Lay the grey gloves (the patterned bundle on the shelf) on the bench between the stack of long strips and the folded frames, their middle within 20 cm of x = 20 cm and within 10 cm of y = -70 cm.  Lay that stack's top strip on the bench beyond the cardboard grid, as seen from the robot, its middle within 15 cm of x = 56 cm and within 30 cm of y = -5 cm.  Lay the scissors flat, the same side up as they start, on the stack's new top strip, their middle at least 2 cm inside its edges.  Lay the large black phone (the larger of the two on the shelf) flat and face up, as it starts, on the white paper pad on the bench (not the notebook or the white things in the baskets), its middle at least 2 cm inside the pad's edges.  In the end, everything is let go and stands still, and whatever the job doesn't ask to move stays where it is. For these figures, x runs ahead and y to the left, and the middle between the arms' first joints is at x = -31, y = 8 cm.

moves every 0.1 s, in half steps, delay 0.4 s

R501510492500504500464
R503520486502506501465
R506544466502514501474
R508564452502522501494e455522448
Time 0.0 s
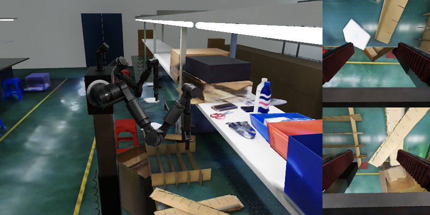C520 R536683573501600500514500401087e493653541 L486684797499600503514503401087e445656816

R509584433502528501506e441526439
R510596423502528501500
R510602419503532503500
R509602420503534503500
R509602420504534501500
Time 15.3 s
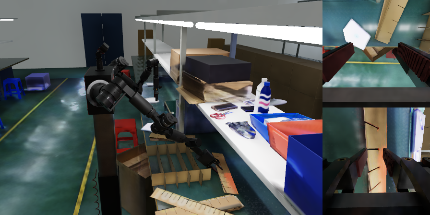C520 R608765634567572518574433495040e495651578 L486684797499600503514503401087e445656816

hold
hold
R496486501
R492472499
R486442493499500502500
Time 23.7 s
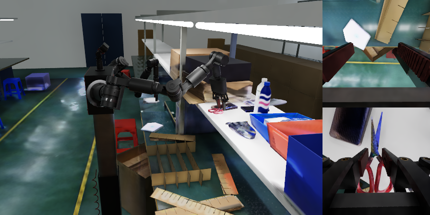C520 R597637616525594524568501427030e518595557 L486684797499600503514503401087e445656816

R491498490499504502490
R480498478499510504490
R457496453497518509490
R439496434493526513490
R424494414493532514490
R415494404492536516490
R411494397491536518490
R411494398491536518490
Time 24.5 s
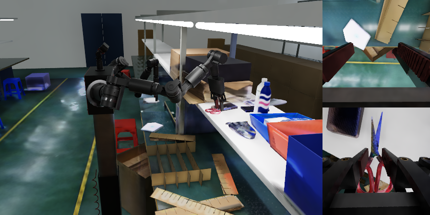C520 R587635605522596518554503416030e516595550 L486684797499600503514503401087e445656816

R409494398491538518490
R409494398491538518490
R418506403493534514490
R426518408493532513490
R449550423495528509490e457516417
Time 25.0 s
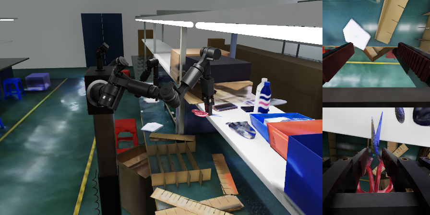C520 R563634580509599505520504402030e512597534 L486684797499600503514503401087e445656816

R468578436496524505490e452528415
R484608443497518501490
R496626452499514497490
R499634455501516496490
R498634457501516496490
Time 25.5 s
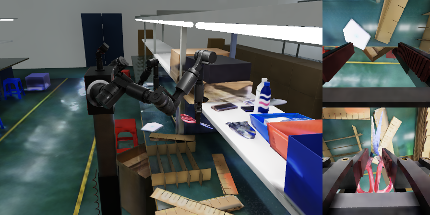C520 R550645561502600500493500400030e504605519 L486684797499600503514503401087e445656816

R502634458500516494490
R504632459500516494490
R508632460498516493490
R512632460497516490490e436580494
R516630461495516490490e436576501
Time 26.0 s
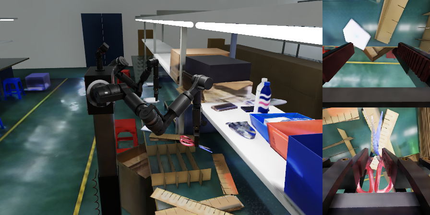C520 R551677550508600500480502402030e490625508 L486684797499600503514503401087e445656816

R517630464495518490490
R523630464494516487490
R526630463492516487490
R526628463492516487490
R527628465493516485490
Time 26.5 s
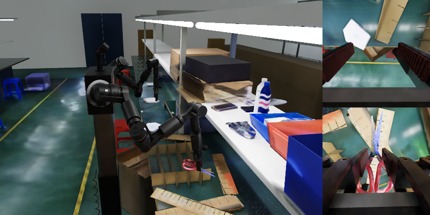C520 R556706541516599496467501405031e477642507 L486684797499600503514503401087e445656816

R523622470492514487490
R518616474493512489490
R510600484496506494490e477542541
R504588495499502497490e484536539
R502568501
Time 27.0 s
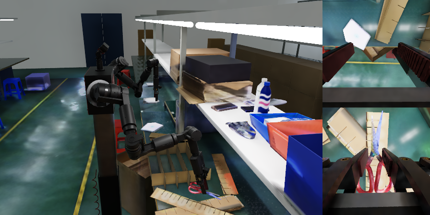C520 R563738531528595485454500411031e466654511 L486684797499600503514503401087e445656816

R497552501
R499534502
R499526502
R499514502
R500504500
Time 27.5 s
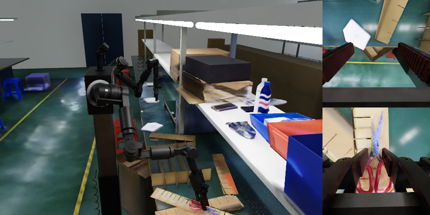C520 R565759529531594483451500413031e462662518 L486684797499600503514503401087e445656816

hold
hold
R501502503500500500516
R501502503500500500516
R500500500500500500515
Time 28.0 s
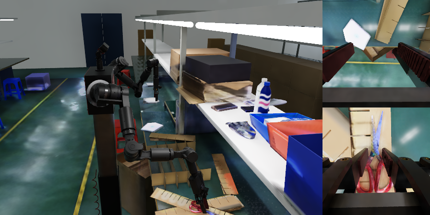C520 R565761529531594483451500413031e462663519 L486684797499600503514503401087e445656816

R498500499500500500506
hold
hold
hold
hold
hold
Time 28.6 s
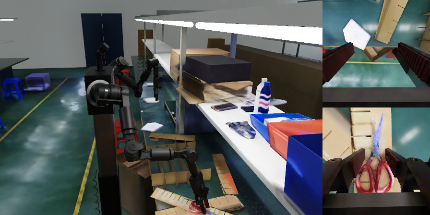C520 R565761529531594483451500413045e462662519 L486684797499600503514503401087e445656816

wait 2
R500486500
R500472500
R501440503500498500505
R501416504501498503505
R496394524502488505500
R491384543503480510500
R489380555504476512500
R490380558504476512500
R493380561505476510500e557464501
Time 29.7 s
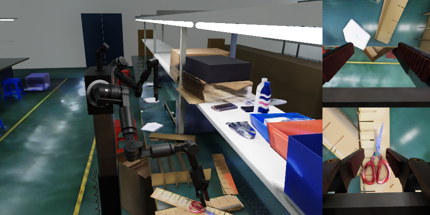C520 R564745532529594485454500411048e465658515 L486684797499600503514503401087e445656816

R491380561504474512500e562462509
R491380562504474512500
R493380563505476510500
R494384566504476508500
R492386569502476507500
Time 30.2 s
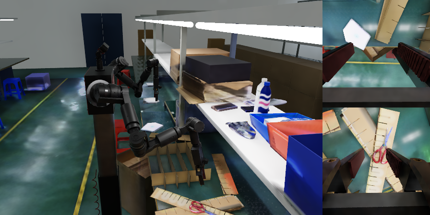C520 R559713548518598495477499403048e478646513 L486684797499600503514503401087e445656816

R491388573501476504500
R494388578499476502500
R494392583498476499500
R493394585499478497500
R493396587499478496500e556452571
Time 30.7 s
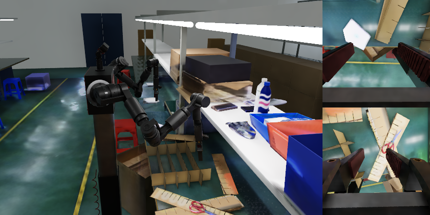C520 R557687564512599500496501400048e493635519 L486684797499600503514503401087e445656816

R494396589498476495500e553448578
R493396591498476495500
R492396588498478495500
R496400590500478494500
R498402589500478494500
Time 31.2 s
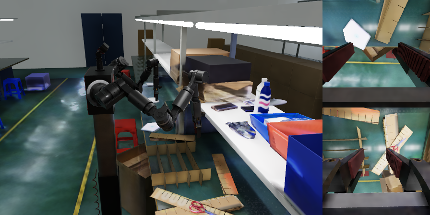C520 R554659587513599501519498402048e509619536 L486684797499600503514503401087e445656816

R518420587501484490500
R535438587505488485500e511446553
R562464583510490478500e504472531
R582482580512494472500
R597498579514498471500
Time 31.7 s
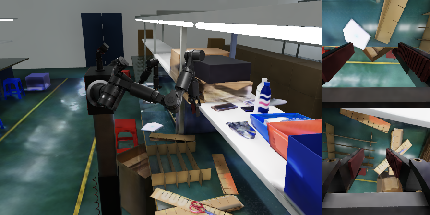C520 R555638606518598502534496406049e516607552 L486684797499600503514503401087e445656816

R604506579515498469500
R604510577515500469500
R604512577515500469500
R593512567514498473500
R581512558512498477500
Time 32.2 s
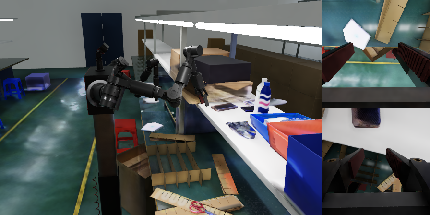C520 R577632628541590515538498408049e517605560 L486684797499600503514503401087e445656816

R556508541510500484500
R536506525506500489500e495524515
R515504512e496516511
R503504503
hold
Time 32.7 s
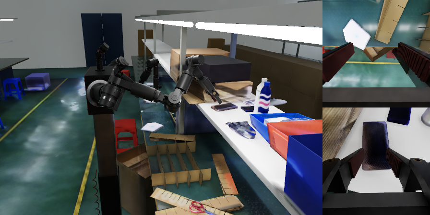C520 R599634644560576525539500408049e516612563 L486684797499600503514503401087e445656816

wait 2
R513500505
R524502511
R550502522
R572500532500498500500
R594502540499496502500
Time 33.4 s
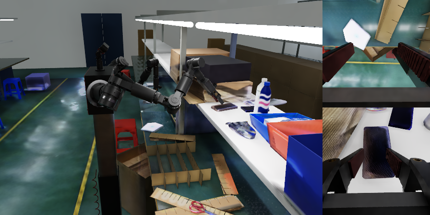C520 R602636645561575526539500408049e516614566 L486684797499600503514503401087e445656816

R607504546
R599504545502498501500
R583506540
R552518527
R523528519
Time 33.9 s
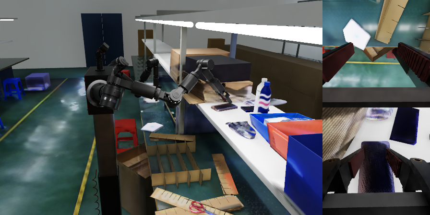C520 R625637654561575527541499409049e515605579 L486684797499600503514503401087e445656816

R507532509
R501534503
R500518500
R500508500
hold
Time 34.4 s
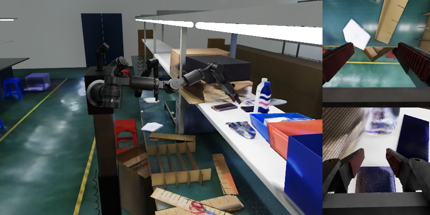C520 R635642658560575528542500409049e514596592 L486684797499600503514503401087e445656816

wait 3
R491498497
R480500491
R471502486500498500500
R467502480
R459502477
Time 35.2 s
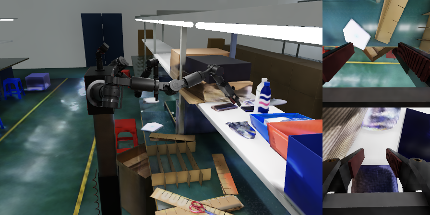C520 R633643659561574528542500409049e514600589 L486684797499600503514503401087e445656816

R454504475
R452506474
R452506474
R452506474
R451506476
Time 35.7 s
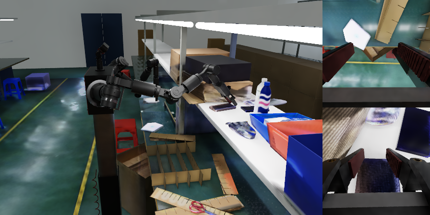C520 R624642655561573529543500410049e515609579 L486684797499600503514503401087e445656816

R452508474
R452506474
R456508476
R464508481
R482498490e499508497
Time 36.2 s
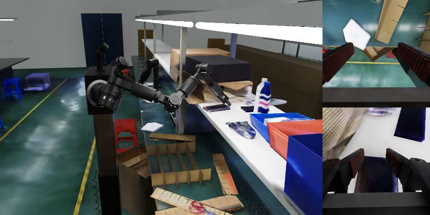C520 R613641651562573529543500410049e515616569 L486684797499600503514503401087e445656816

R498486495e502496511
R491474490
R479464482
R446468462
R423472441
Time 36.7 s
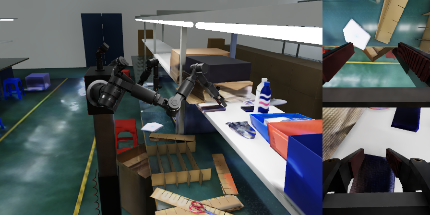C520 R607641647561574529543500410049e515618562 L486684797499600503514503401087e445656816

R426482440
R436486448
R456490463
R473494475
R489498490
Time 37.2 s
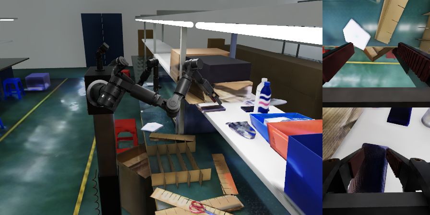C520 R593634637560574529542500409049e515617556 L486684797499600503514503401087e445656816

R497500497
hold
hold
hold
R501496485502506501537 L508502490501506498461
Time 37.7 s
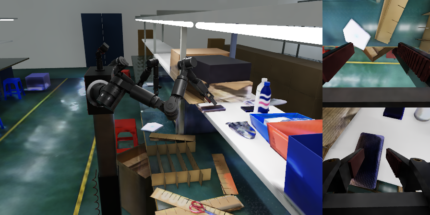C520 R586633632561574528543500410049e514618549 L486684797499600503514503401087e445656816

R501492473501514503537 L515502482502512494461
R502482441503530503528 L533504461505526487470e497480527
R502474416507542505509 L548508443505540480489e498476529
R505468396509552505500 L559510430508550477506
R507466384508560507500 L567512418509554475500
R512468383508562507500 L571512413507558473500
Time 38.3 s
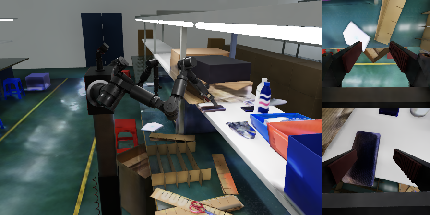C520 R586632623562576521527504404085e514616548 L492684791507600504500504400043e445655817

R515472386510564508500 L571512413507556473500
R518478390510564508500 L567508411507554473500
R521482393510562508500 L565508411507554473500
R524488396510562508500 L560504407510550472500
R525490399510564508500 L555500405511546470500
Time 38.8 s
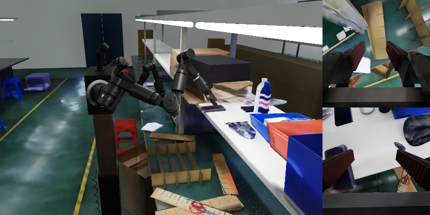C520 R588625597561579496478512403085e515610548 L508687772529596502457515411046e446652818

R528494402510564508500 L549494398511544468500e504512476
R531496405510564508500 L544490395512540466500e506516470
R530498415508556507500 L536484387512536466500
R526498426508550507500 L530480385515534465500
R517498451506534506500 L524472379514528460500
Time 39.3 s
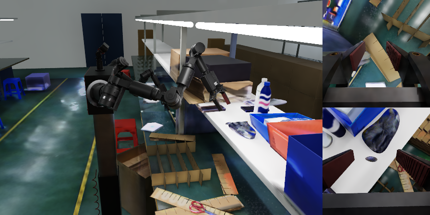C520 R594622567543585469423517439085e517600553 L525686745555583491429541443047e448652815

R511498470505520504500 L517466374515526459500e519522435
R505498487502510501500 L512462371515524459500e518524426
L511462368513522458500
L511462368513522458500
L510460370515520457500
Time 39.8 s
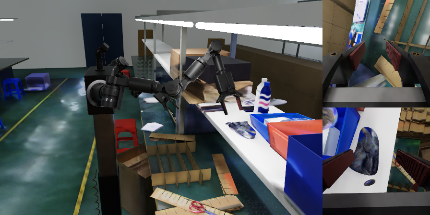C520 R599622553528588462407515467085e518591559 L531680718575564484435568467047e452655805

L510458370515520457500
L512456371515520459500
L521450380513512462500
L528444385510506465500
L539432391508500471500
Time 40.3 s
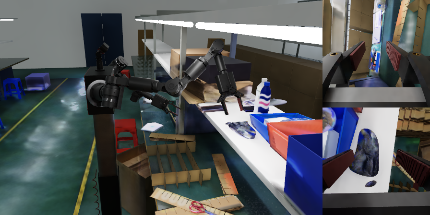C520 R599622553527588462406515469085e518589559 L535670686590535475462592488047e458656786

L547426398507494475500
L546426410505490479500
L543434422504490482500
L528452446502494488500
L516468466501496492500e510462453
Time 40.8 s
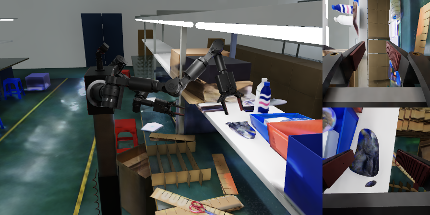C520 R599622553527588462406515469085e518589559 L545654656596509475490600499047e464650761

L508484484e511472476
L503492492
hold
hold
hold
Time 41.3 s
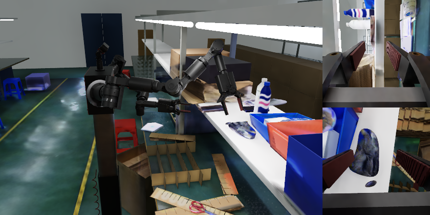C520 R599622553527588462406515469085e518589559 L550646646598502479498600500047e466644746

L511500498
L522500493
L543498487
L557498482e517464481
L555498483500500500494e517462483
L543494486503500499494
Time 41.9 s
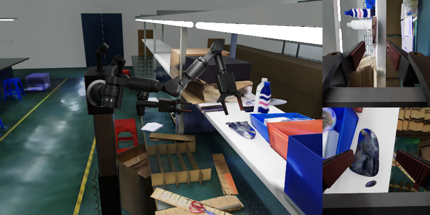C520 R599622553527588462406515469085e518589559 L553646645598501480499600500047e467641744

L532496492502500501495
L525498494
L514498496500500500461
L504498499500500500461e505488498
L500500500500500500472e505490498
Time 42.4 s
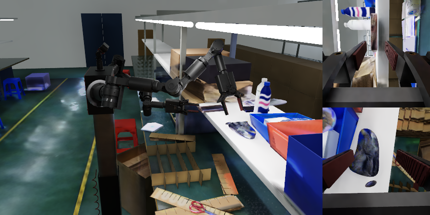C520 R599622553527588462406515469085e518589559 L565646641598502480498600501040e469635740

L500502500500500500486
L500500500500500500486
L500500500500500500486
L500498500
L500494500
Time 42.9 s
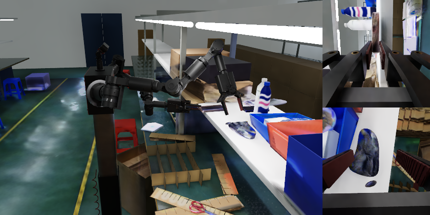C520 R599622553527588462406515469085e518589559 L566644641598501480499600500015e470633740

L500486500
L500482500
L500484500e513474498
L500486500e513472498
L500486500
L500492500
hold
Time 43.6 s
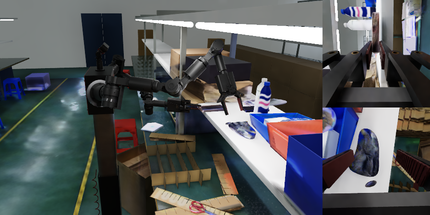C520 R599622553527588462406515469085e518589559 L566643641598503479497600500015e471632740

hold
L485498499
L469498498
L436498494500502500490
L412500492500504500490
L398500489e496502494
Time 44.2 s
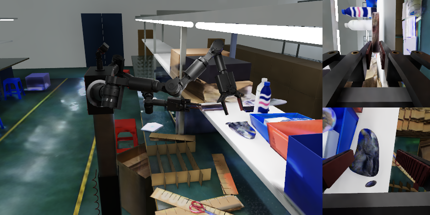C520 R599622553527588462406515469085e518589559 L565642641598502480498600500015e472630740

L393500490500504500490e494500487
L391496489501506498490
L391498489
L406518496499504502490
L418536503501504504490
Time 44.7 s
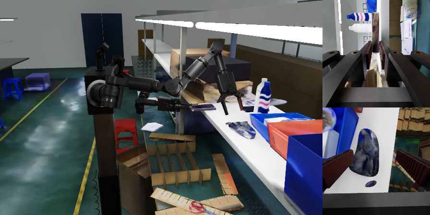C520 R599622553527588462406515469085e518589559 L544642640597502478498600500015e470632739

L449576524503502510490e491522507
L471612541504500514490e494528523
L483622555505496517490
L485622560505492517490
L487606578503486516490
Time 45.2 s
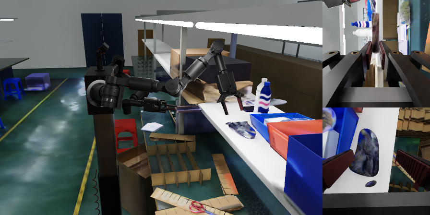C520 R599622553527588462406515469085e518589559 L521651641596506474494600501015e466638738

L488590593501480515490
L490572613502472513490
L490562624500468513490
L491556628497466514490
L492554631499464515490
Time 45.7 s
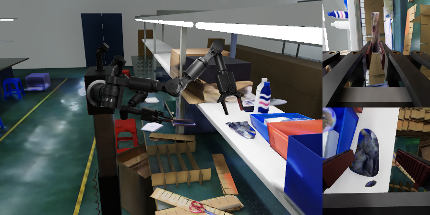C520 R599622553527588462406515469085e518589559 L518677658597519484481598501015e463647745

L490554630500464513490e489522532
L488554629500466513490e491520537
L484552628500468513490
L481550627499468510490
L472552626500472511490
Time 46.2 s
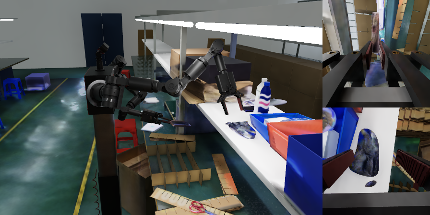C520 R599622553527588462406515469085e518589559 L516693694593532516469595492015e457656755

L469552625500474511490
L460550624499476508490
L457550623500478506490
L449550620501480504490
L445548619501482504490
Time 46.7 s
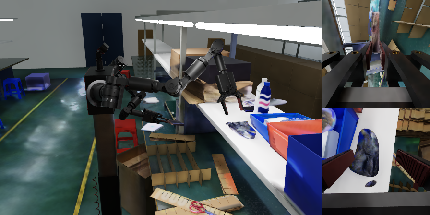C520 R599622553527588462406515469085e518589559 L511704722584539537465592483015e453662766

L438548616501484504490
L433546616501486503490
L429546617501488503490
L429546617501488503490
L429546617501488503490
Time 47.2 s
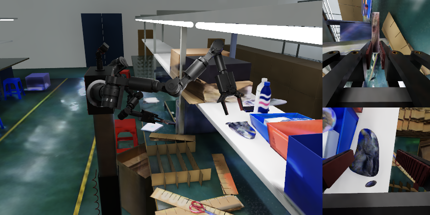C520 R599622553527588462406515469085e518589559 L498716752575543550465590475015e444667784

L430546615499488502490
L437546618499488502490
L443546620498488499490
L455542616498490495490
L461538609499492496490
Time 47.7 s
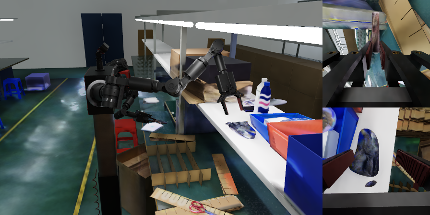C520 R599622553527588462406515469085e518589559 L480728781569544558468590470015e431667804

L471536606498494495490
L477536606496494492490
L482534604496494492490
L486534601494494492490
L490524575496496494490
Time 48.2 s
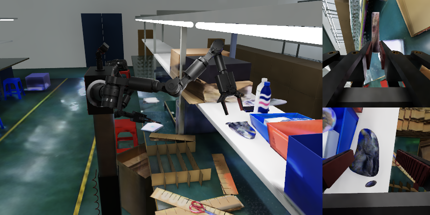C520 R599622553527588462406515469085e518589559 L469740811565544562475589462015e420660822

L495514551499498496490
L498506523
L499500508
hold
hold
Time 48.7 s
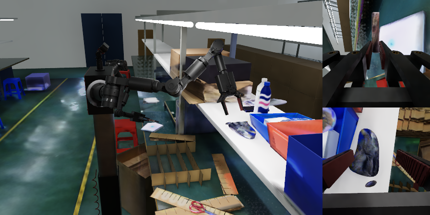C520 R599622553527588462406515469085e518589559 L466747829565543562481589458015e416654830

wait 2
L500508500
L500514500
L500518500
L500518500
L499514497499500502514
L499508497499500502510
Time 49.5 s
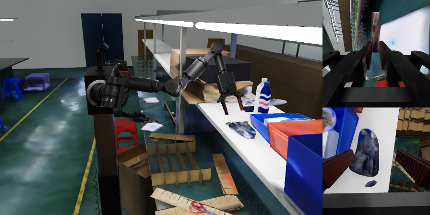C520 R599622553527588462406515469085e518589559 L466748830565542563482589458015e415654830

L496518492500500500514
L496532488500500500507
L495540485500500500507
L493542485500500500505
L493544483500500500507
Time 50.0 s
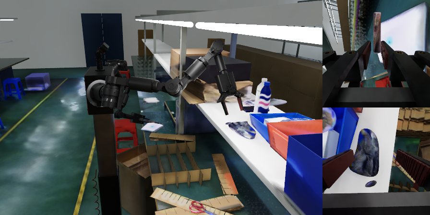C520 R599622553527588462406515469085e518589559 L466751830565542563482589459024e415656828

L494544481500500500505
L486526478500500500506
L479508476
L472498471
L469498468
